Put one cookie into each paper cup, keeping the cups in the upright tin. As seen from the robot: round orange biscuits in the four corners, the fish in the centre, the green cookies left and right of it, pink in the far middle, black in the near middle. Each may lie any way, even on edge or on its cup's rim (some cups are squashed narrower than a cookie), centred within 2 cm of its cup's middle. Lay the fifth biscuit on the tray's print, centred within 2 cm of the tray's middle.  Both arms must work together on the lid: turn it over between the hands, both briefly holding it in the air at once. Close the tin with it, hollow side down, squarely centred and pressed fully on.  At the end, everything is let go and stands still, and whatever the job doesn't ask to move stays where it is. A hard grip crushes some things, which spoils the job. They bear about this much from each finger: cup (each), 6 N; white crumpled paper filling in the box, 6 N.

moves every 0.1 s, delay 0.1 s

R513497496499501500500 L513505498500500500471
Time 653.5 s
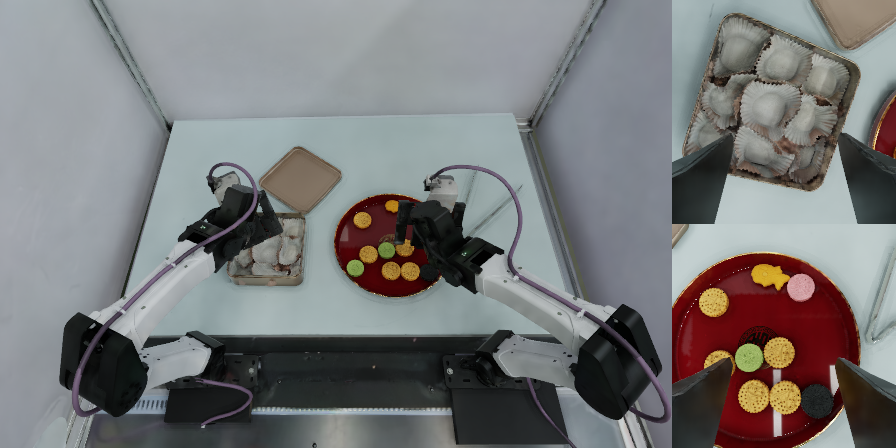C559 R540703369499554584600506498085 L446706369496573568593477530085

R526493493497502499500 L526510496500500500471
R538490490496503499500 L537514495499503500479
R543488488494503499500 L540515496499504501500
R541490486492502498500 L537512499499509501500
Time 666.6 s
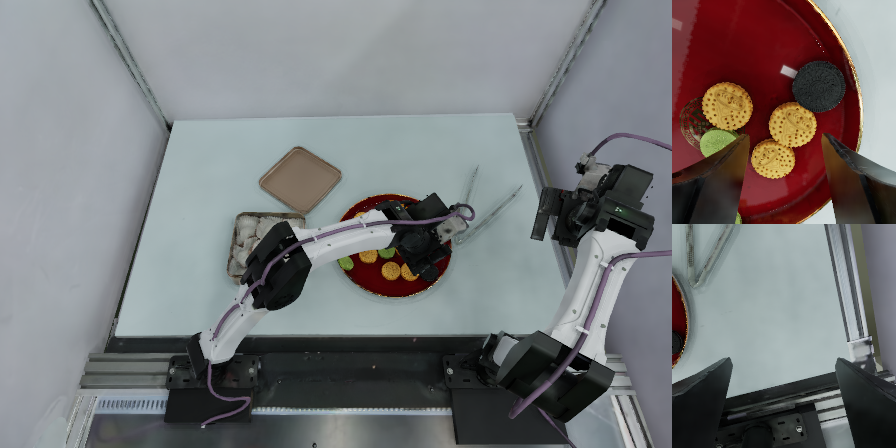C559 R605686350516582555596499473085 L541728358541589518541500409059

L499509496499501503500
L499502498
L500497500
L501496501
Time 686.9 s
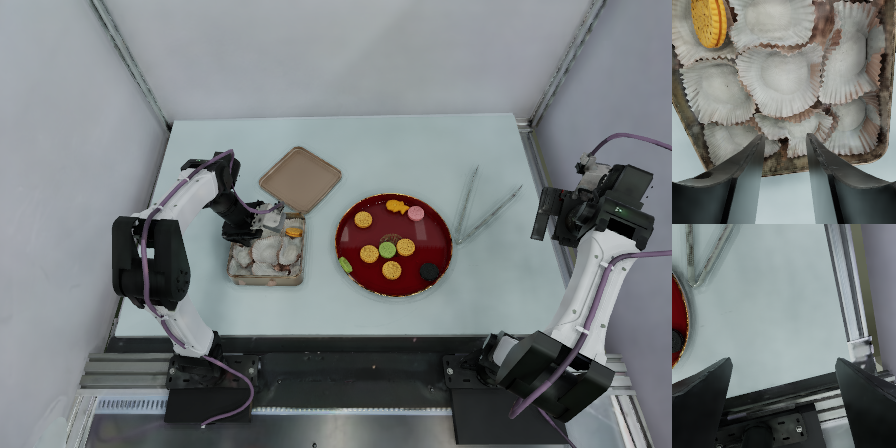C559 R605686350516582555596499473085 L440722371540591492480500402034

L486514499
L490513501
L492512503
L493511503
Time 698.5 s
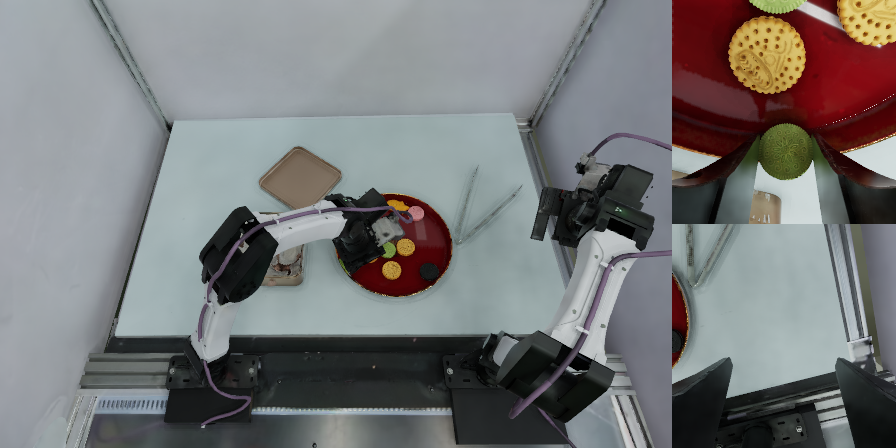C559 R605686350516582555596499473085 L501736360520598508539499408042

L499460501501501500490
L500452503502503498490
L490456505503506496490
L479464505502509496490
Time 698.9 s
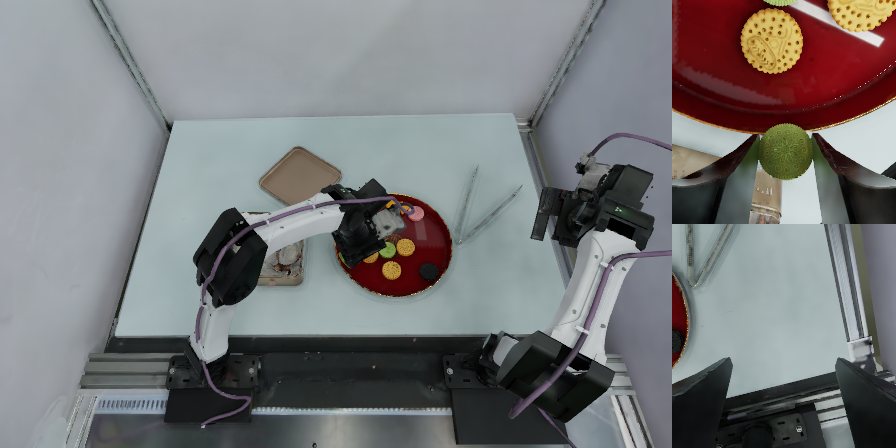C559 R605686350516582555596499473085 L501725360522597509538500408042

L468478506502513495490
L461490507501515494490
L460500505500518493490
L466502507500520491490
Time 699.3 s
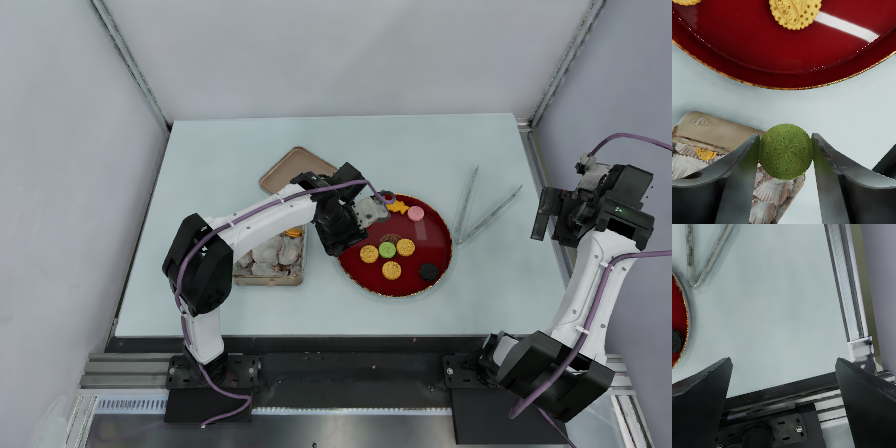C559 R605686350516582555596499473085 L490716363527596511532502405042

L471502509501521489490
L474501510502522487490
L474502510502521487490
L474502510502521487490
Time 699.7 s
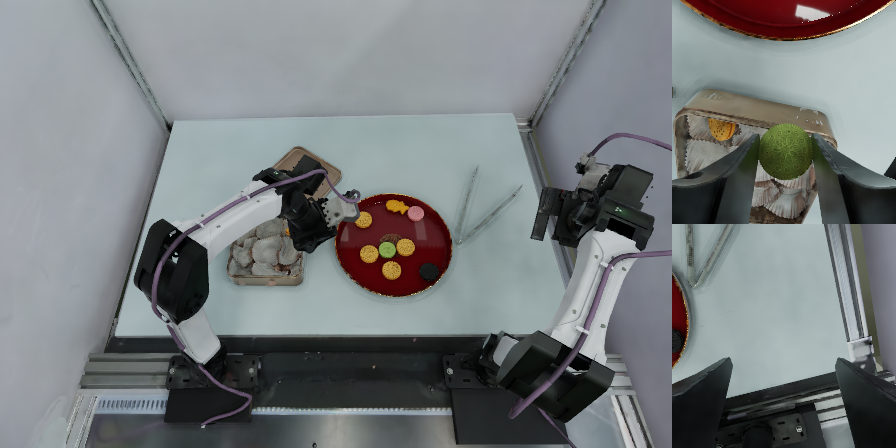C559 R605686350516582555596499473085 L476715366534594506519499402042

L474504510502519489490
L474507508501517490490
L485508501499513493490
L495517497498511495490
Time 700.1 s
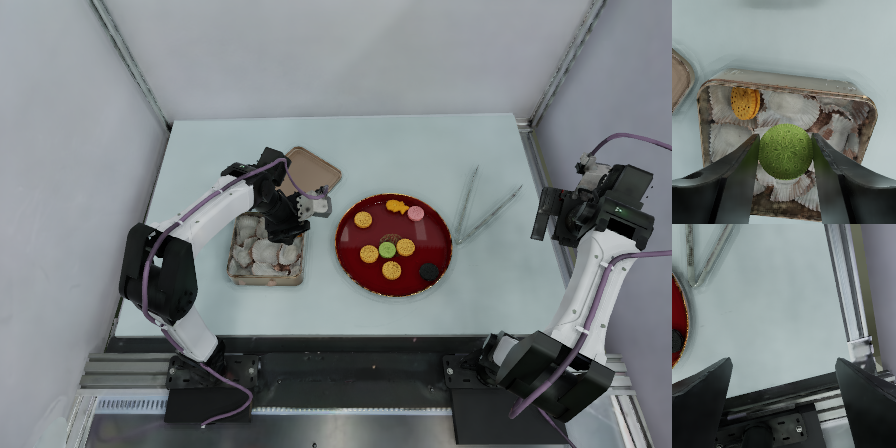C559 R605686350516582555596499473085 L464715371542590505508502400042

L504523494498509496490
L508528494497507496490
L510527498498505496490
L512524503499504496490
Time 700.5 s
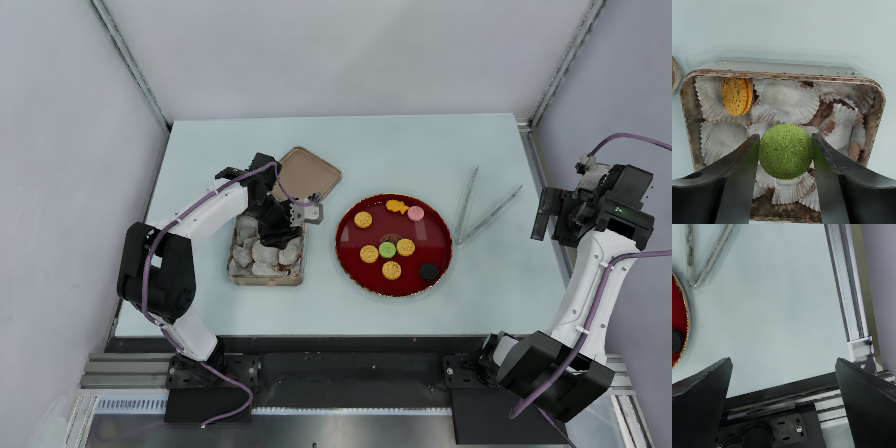C559 R605686350516582555596499473085 L461720370543590502503501400042

L513523503499503496490
L513524501498503496490
L513523499497503497490
L513522499497503497490
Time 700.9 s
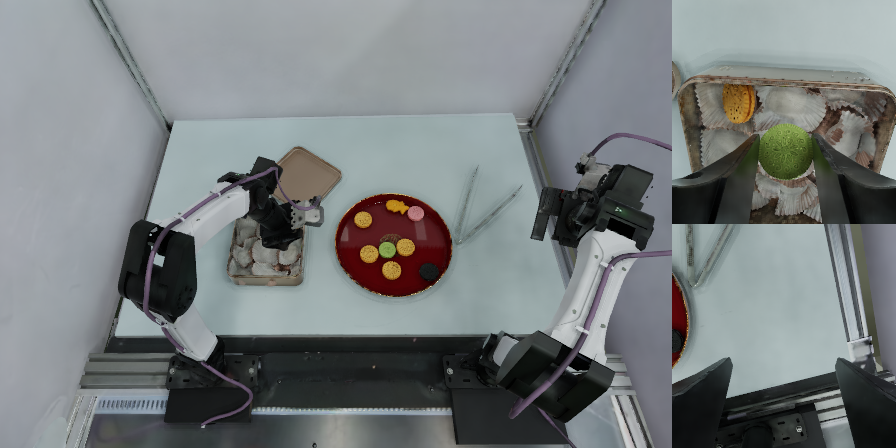C559 R605686350516582555596499473085 L462723371544590504503503400042

L514522498497503497490
L513521497496502497490
L511519497496502497490
L510516497496502497490
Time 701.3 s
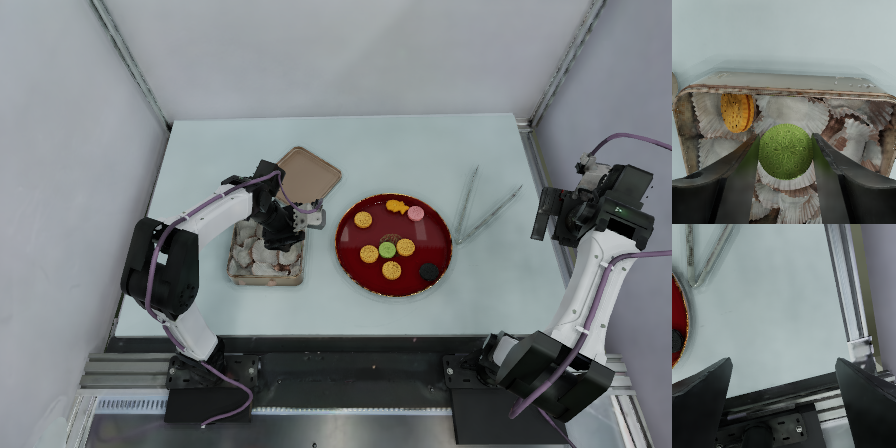C559 R605686350516582555596499473085 L463725371544590504502503400042

L510514497496502497490
L510514496496502497490
L509514496496502497490
L509514495496502497490
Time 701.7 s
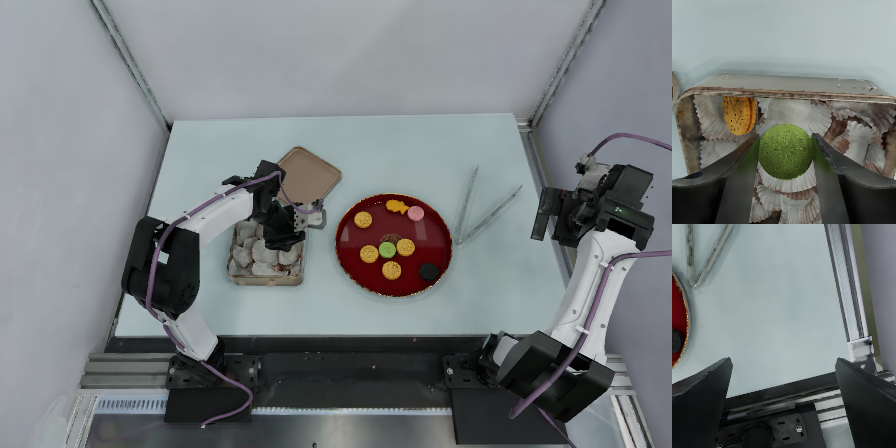C559 R605686350516582555596499473085 L463726372544589504502504400042

L508512495496502498490
L506507497497501498490
L504501499
L502499501
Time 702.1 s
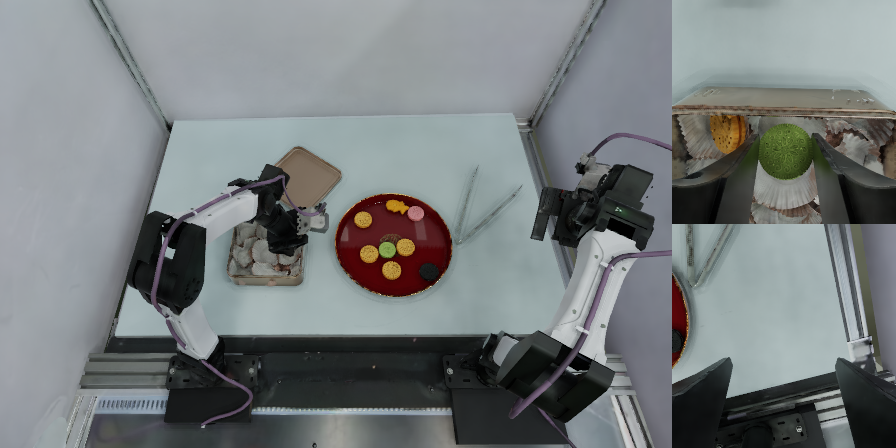C559 R605686350516582555596499473085 L465730370546589500500500400042

hold
hold
hold
hold
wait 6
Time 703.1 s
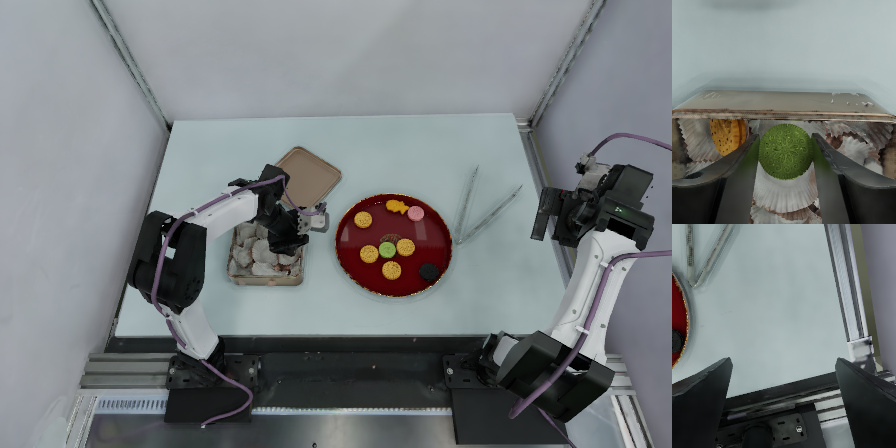C559 R605686350516582555596499473085 L466730370547588500500499400042

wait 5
L499499501501500501514
L499499501501500501506
L497484500
L495470500
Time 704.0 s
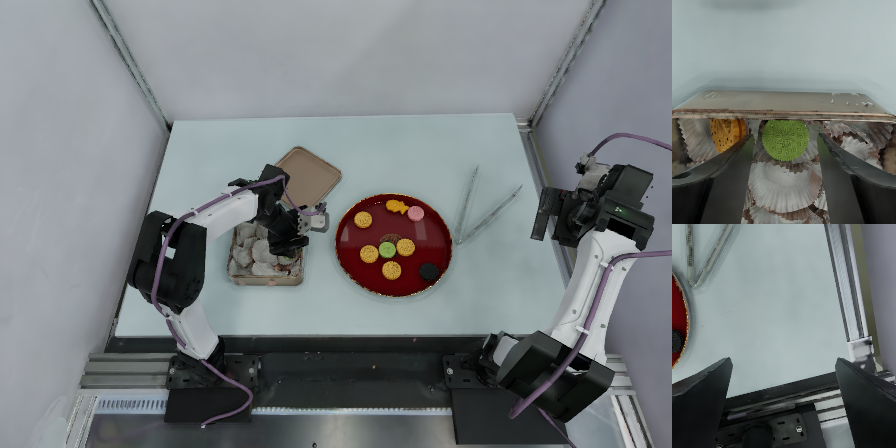C559 R605686350516582555596499473085 L466730370547588499500499400050

L504463501501498501500
L513461500501496501500
L526474498500491501500
L536488494499488502500
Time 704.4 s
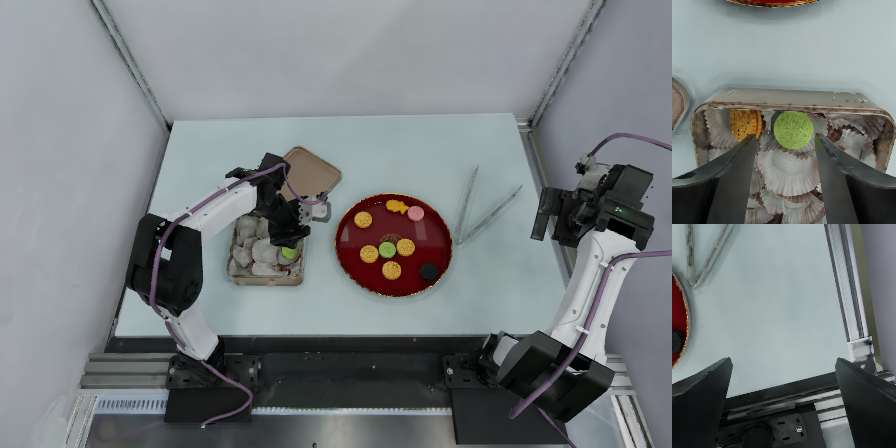C559 R605686350516582555596499473085 L469721372547588502502501400048

L540499495499483502500
L542503502500480502500
L544506510502476502508
L546508514502474502508
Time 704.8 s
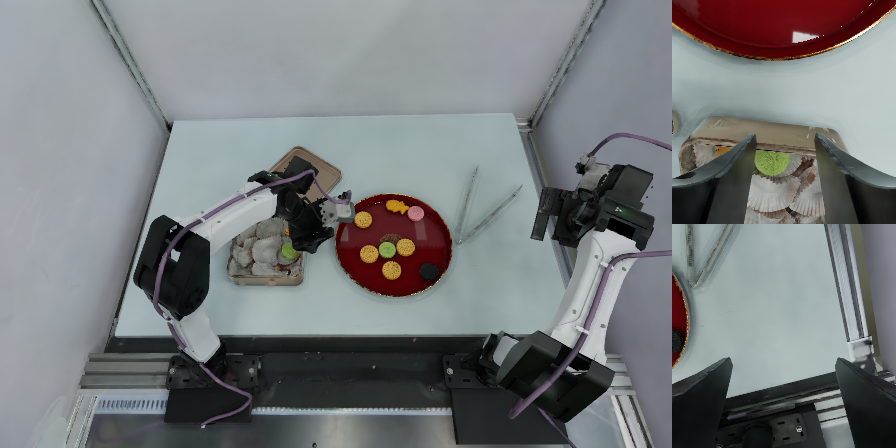C559 R605686350516582555596499473085 L481720368545589504513497401048

L546509514502472502506
L547507514503471501500
L546507515503471501500
L547506514504471500500
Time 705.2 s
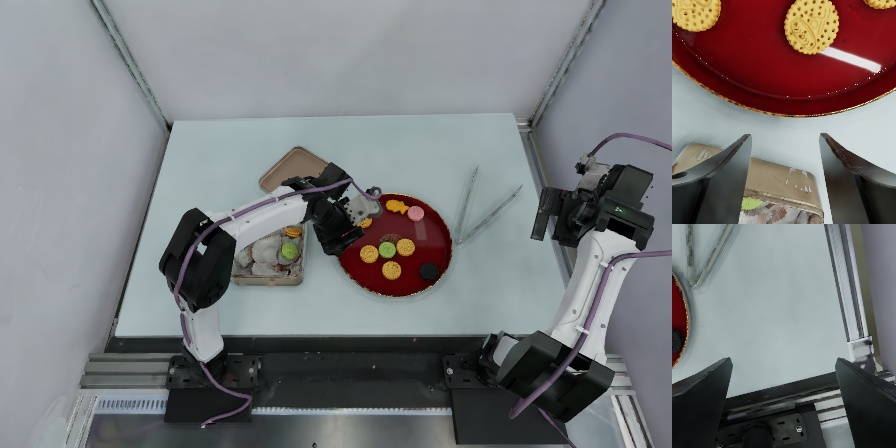C559 R605686350516582555596499473085 L495724368539591511534497406055

L547507514504472500500
L546507513503473500500
L543507512503477500500
L537507511503480500500
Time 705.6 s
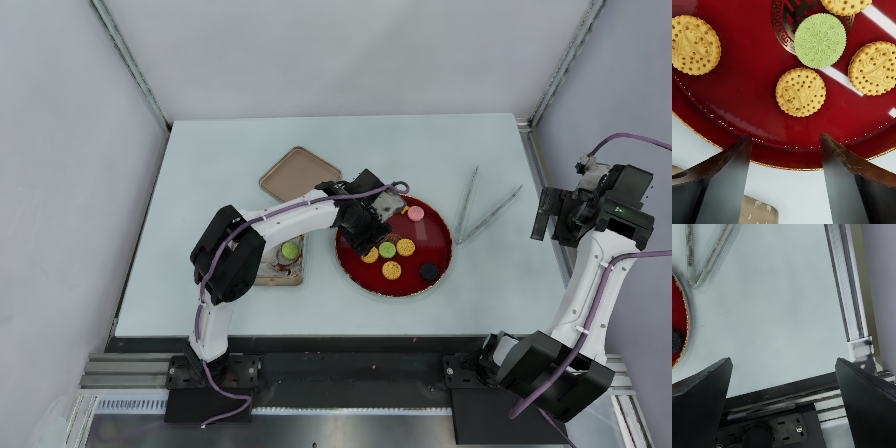C559 R605686350516582555596499473085 L510727370535592520554498416055

L527507508502483501500
L515505506502488502500
L511505505502491502500
L510504504502494502500
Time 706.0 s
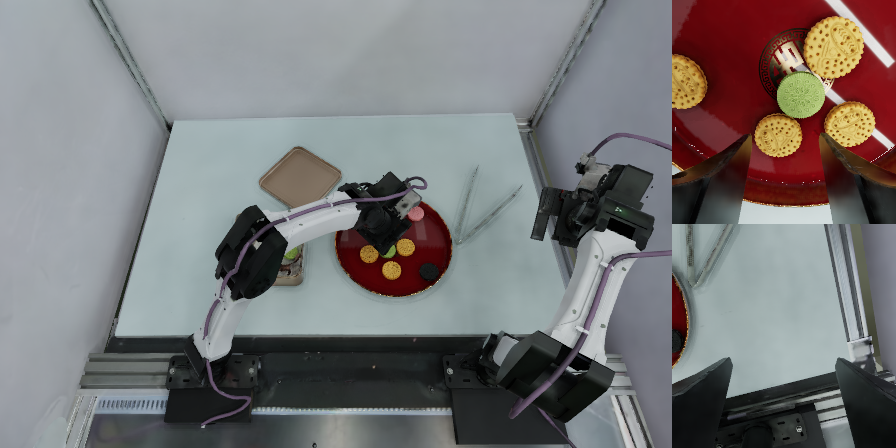C559 R605686350516582555596499473085 L519729371533591524565497424055

L511504504503495502500
L511505503503496502500
L509505502502497502500
L509504503502497502500
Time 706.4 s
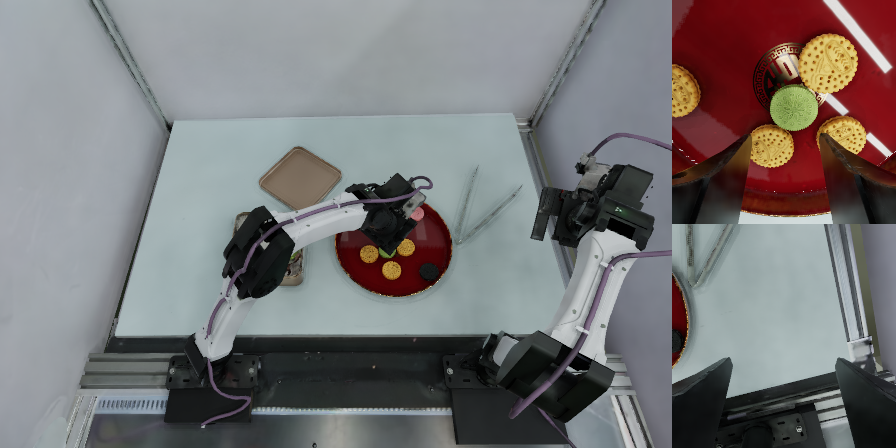C559 R605686350516582555596499473085 L522730371531591525568497427055

L509503504502497502500
L509504503503498502500
L505503502503498502500
L502503502503499502500
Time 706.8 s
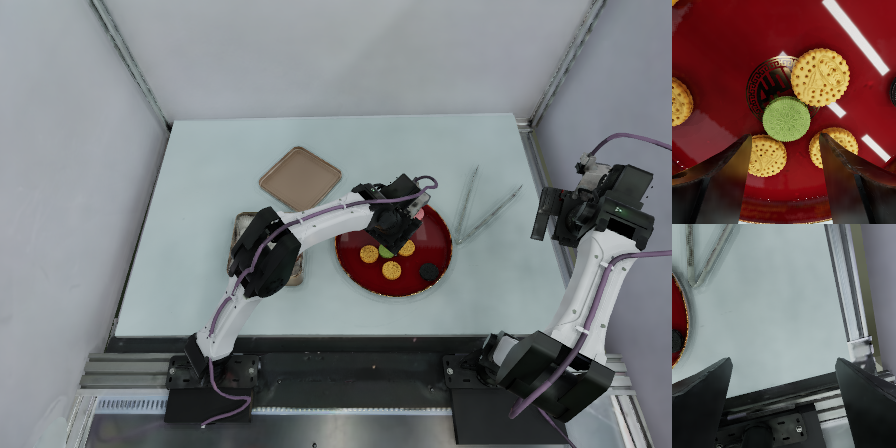C559 R605686350516582555596499473085 L525731372531592526569497428055

L501501503503499502500
L500501504503499501500
L500501504503499501500
L500501504503499501500
L501501503
